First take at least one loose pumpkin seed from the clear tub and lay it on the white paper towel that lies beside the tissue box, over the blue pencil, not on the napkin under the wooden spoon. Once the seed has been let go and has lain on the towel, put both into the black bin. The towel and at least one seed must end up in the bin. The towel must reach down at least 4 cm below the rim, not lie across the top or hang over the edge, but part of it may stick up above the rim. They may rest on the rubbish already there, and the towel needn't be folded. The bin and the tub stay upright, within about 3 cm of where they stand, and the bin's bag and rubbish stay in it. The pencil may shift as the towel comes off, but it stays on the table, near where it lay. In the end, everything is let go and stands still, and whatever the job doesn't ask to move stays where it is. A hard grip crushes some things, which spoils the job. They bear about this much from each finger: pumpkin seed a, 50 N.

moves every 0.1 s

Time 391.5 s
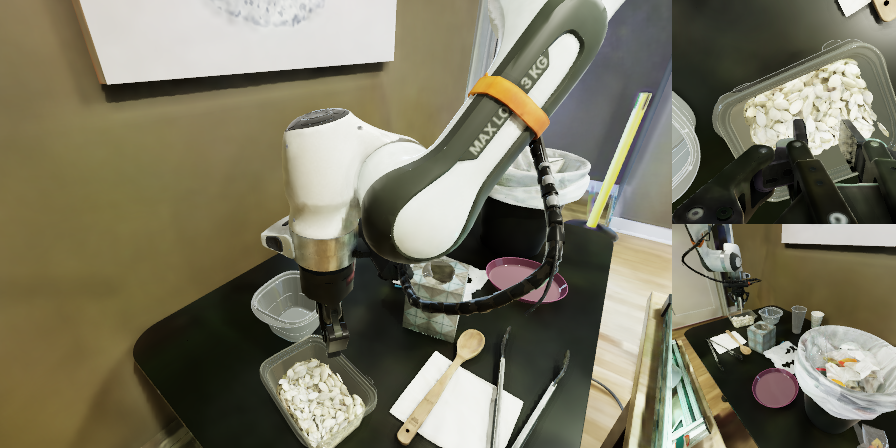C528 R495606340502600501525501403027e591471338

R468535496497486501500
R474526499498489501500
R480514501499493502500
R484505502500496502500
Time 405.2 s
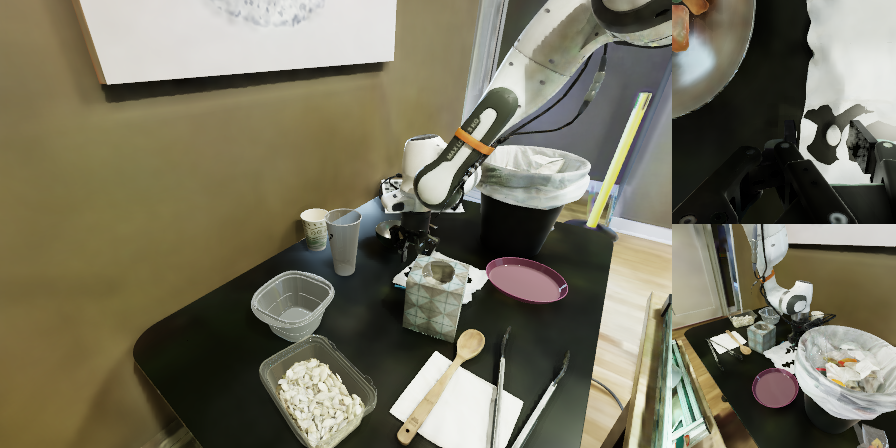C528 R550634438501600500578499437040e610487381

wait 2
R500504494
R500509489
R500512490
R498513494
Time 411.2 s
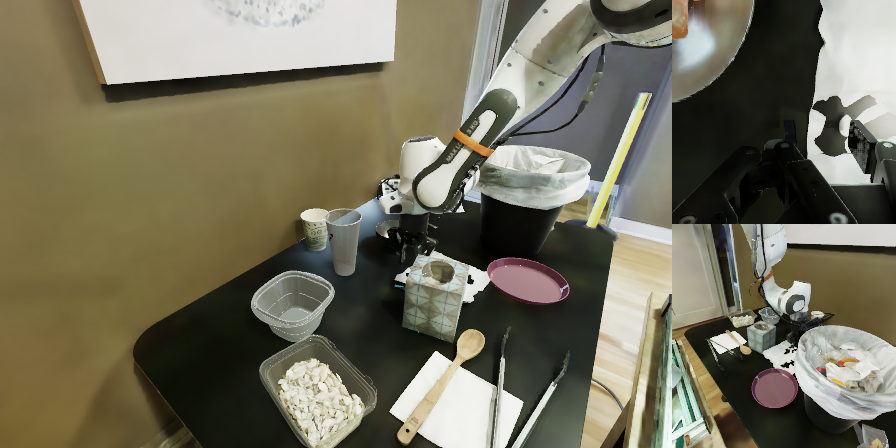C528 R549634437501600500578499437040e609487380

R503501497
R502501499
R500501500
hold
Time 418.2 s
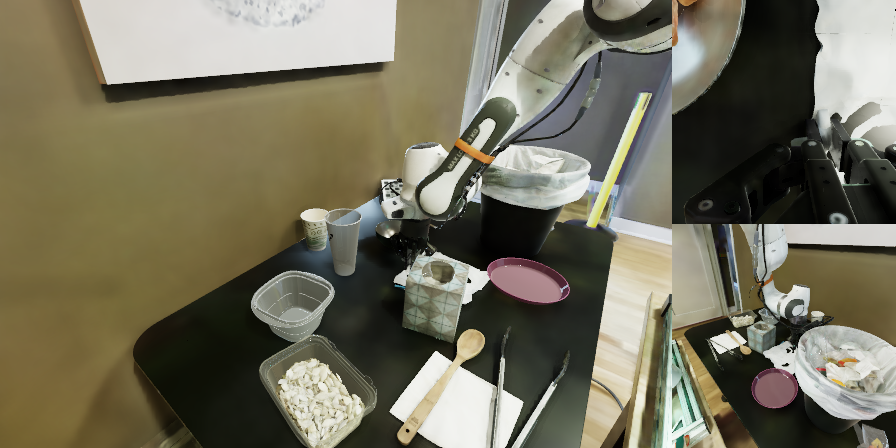C528 R549638437499600501577501436010e609489382

R502503496498500498490
R502503496498500498490
R502503496
R502503496
R502503496
R502503496
R502503496
R502503496
R502503496
R502503496
R502503496
R502503496
R502503496
R503496495
R504490495
R507477494
R509464493
R512445491
R516428489
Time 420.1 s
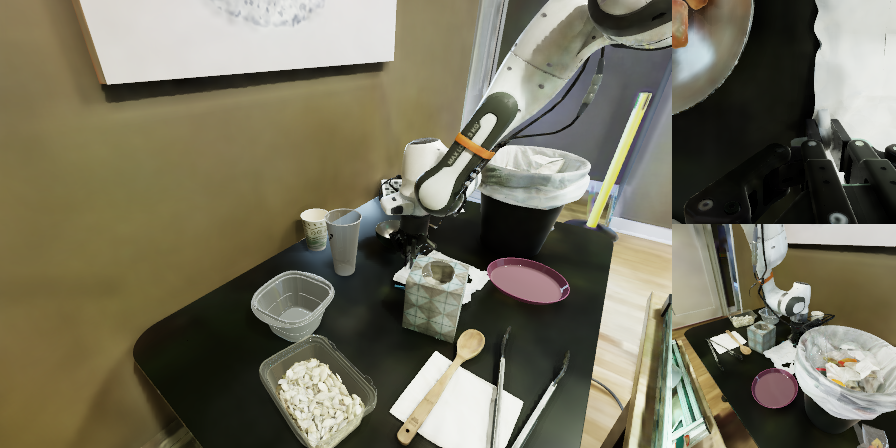C528 R549634438500600501577501436010e610486380

R521411486
R526400482
R528394478498498499490
R530391476498498499490
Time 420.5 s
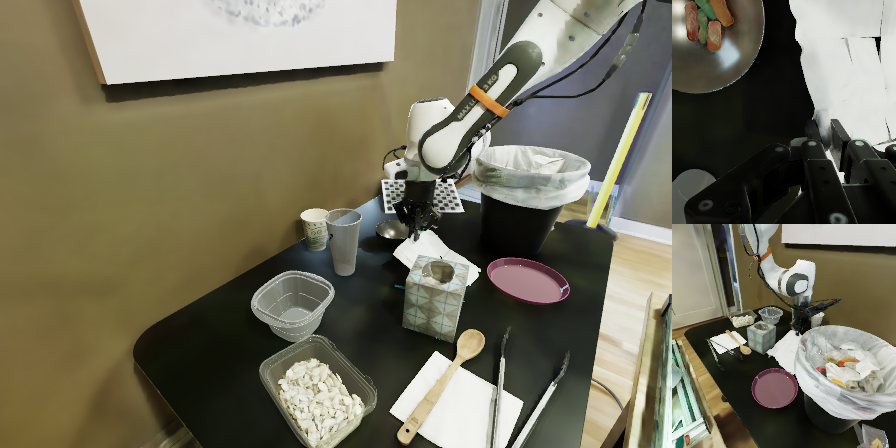C528 R551610439499600502576502435010e617473371

R529392475499497498490
R529394474500497498490
R527396474500497498490
R525398474500498498490
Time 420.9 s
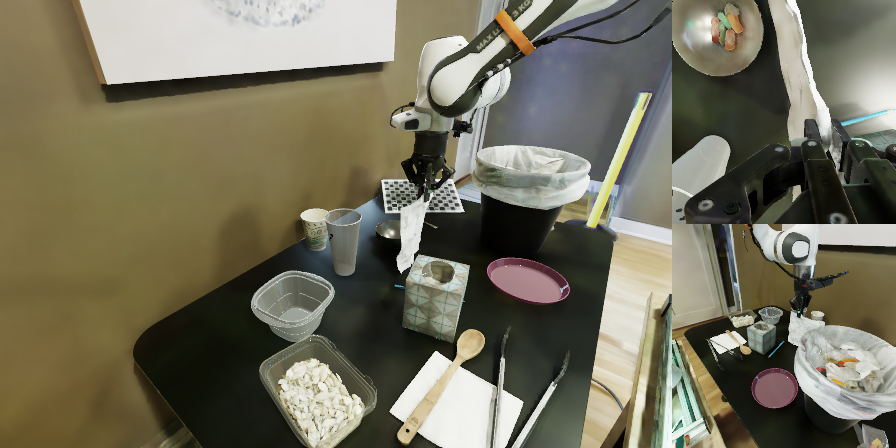C528 R555581438500600503576503435010e624460356

R523400476500498499490
R520401477501498499490
R517401480
R513401481500497499490
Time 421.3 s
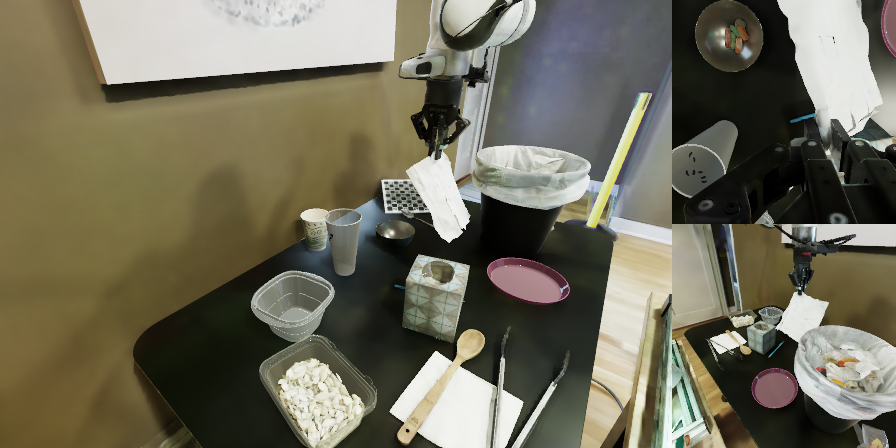C528 R558553436500600507575504435010e629453342

R511402483500497500490
R510403484
R517406489500497500490
R524408493
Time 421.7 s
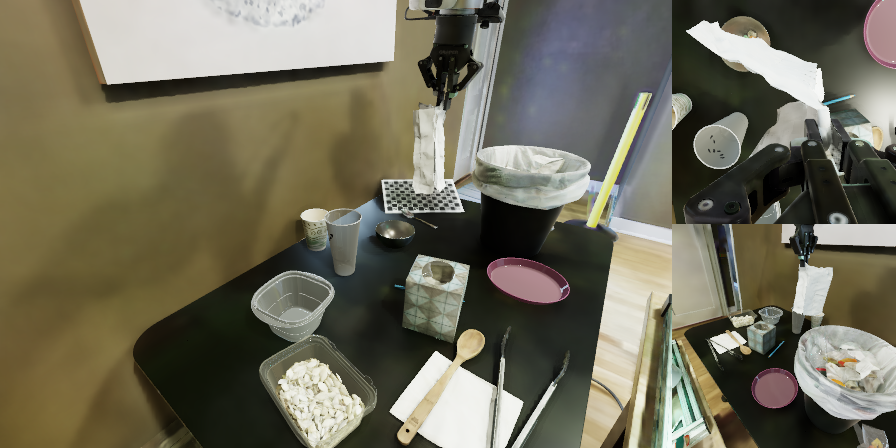C528 R560526437501599511576506435010e632451334

R541420502499497500490
R554431509499497500490
R568452517499497500490
R576469520499497501490
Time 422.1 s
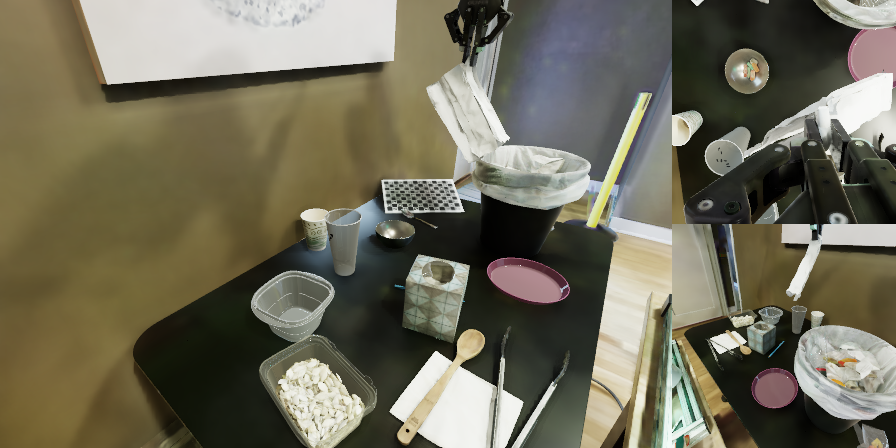C528 R575507445501599514575508435010e634451332

R580484521499496501490
R580492519499496501490
R577494519499496501490
R574495519500496502490
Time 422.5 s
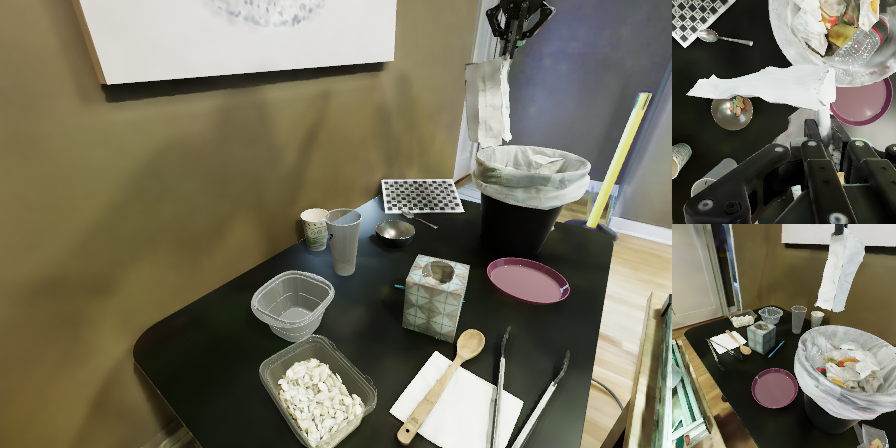C528 R602506456503599514575508434010e638451333

R569496520501496502490
R565497522502496503490
R557497521501496503490
R549496519501496503490
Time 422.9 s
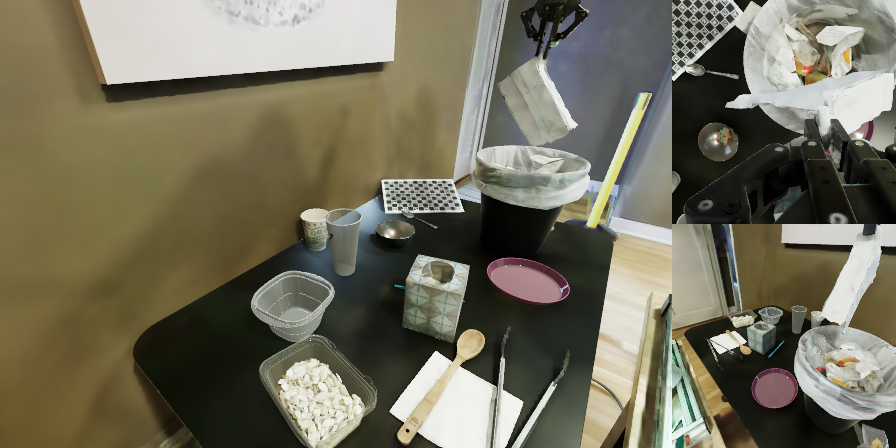C528 R624507465503599516575508434010e640451336

R538494516500495503490
R530493514500495503490
R519492509500496504490
R512492505500496504490
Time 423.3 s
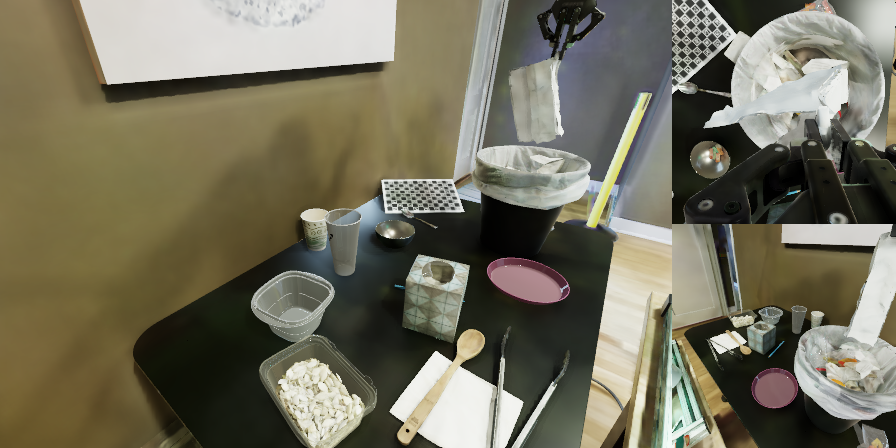C528 R636507470504599516575508434010e641452340

R504491500500496504490
R499490497500496504490
R495490494500496504490
R494490493500496504490
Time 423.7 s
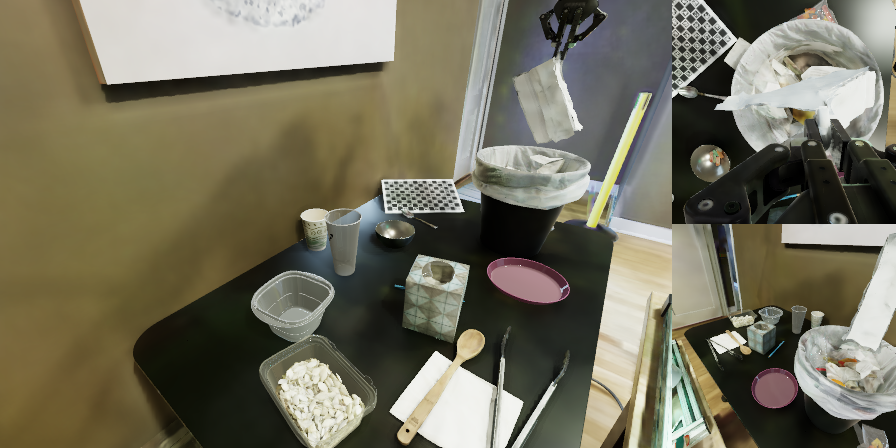C528 R637507472504599516575508435010e642452341

R494491492500496504490
R495491492500496504490
R497492492500497503490
R498494491
